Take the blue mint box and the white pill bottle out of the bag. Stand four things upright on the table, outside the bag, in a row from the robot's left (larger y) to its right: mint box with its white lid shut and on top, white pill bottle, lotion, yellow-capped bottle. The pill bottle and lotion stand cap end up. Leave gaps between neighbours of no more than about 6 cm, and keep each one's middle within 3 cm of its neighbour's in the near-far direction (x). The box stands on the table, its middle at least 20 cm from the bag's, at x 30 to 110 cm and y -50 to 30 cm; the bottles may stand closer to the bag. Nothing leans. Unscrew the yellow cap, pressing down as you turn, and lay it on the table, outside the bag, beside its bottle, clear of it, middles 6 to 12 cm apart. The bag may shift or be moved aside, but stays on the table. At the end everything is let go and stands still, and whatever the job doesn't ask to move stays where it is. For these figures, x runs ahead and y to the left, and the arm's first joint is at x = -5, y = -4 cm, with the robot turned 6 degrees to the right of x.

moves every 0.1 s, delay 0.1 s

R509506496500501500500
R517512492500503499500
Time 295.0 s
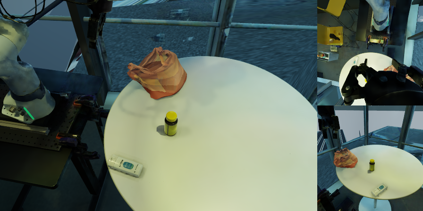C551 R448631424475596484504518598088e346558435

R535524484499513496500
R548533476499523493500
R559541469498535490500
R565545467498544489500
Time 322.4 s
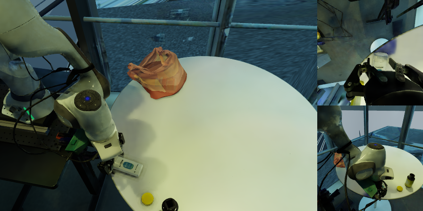C551 R462713357510599499533498594072e392564403

R502501500
R502500500
hold
hold
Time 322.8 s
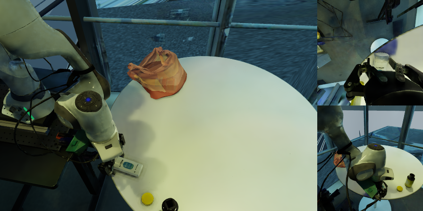C551 R463714357510599498533499594072e392564402

R501500501499500500460
R500500500499500500460
R499500500500500500460
R498500500500500500460
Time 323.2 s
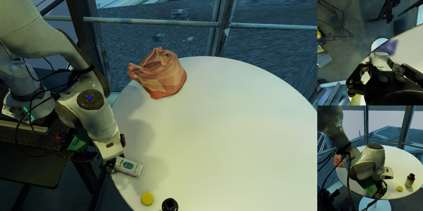C551 R463714357510599497533500594055e393564402

R498501501500500500460
R498500501500500500460
R498500501500500500460
R498501501500500500460
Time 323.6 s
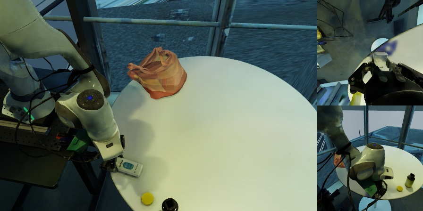C551 R463714357510599497533500594044e393564402

R498500501
R498501501
R498500501
R498500501
R498500501
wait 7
R499487500500499501490
R499473500500498501490
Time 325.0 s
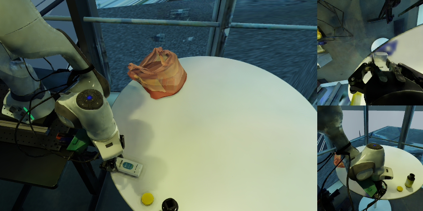C551 R463714357510599496533500594044e392564404

R504452498499485508490
R511432495498471514490
R523426489495459521490
R534430485493452525490
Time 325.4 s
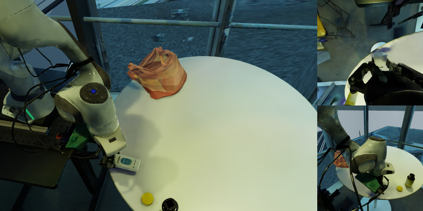C551 R461705357501600497518503598044e389562407

R543443481490450528490
R550456479488449530490
R555467476485451531490
R559475474483452532490
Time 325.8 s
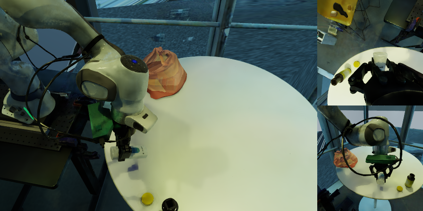C551 R469687353478595478466514593044e391562411

R562478473479454532490
R563479473475456531490
R564479473471458529490
R564478474468459528490
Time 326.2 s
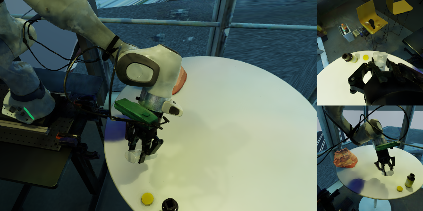C551 R485681345470573438418514556044e405568410

R563480474464461525490
R562483474461463522490
R556500475461467517490
R550515476462471512490
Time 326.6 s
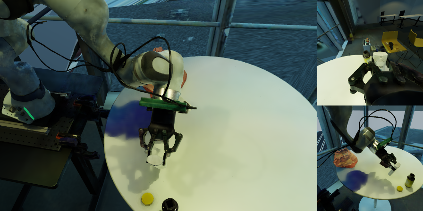C551 R499677338487542410402507517044e415574411

R535534479471479506490
R523545481479487503490
R515539487488494500490
R515527491492498499490
